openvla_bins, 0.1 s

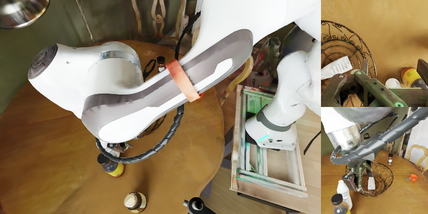R -92 93 533, 28 48 83, -17 88 -45, 77. Camera 732, 0 -54 -84

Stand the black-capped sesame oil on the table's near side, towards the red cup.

121 132 125 127 133 141 220
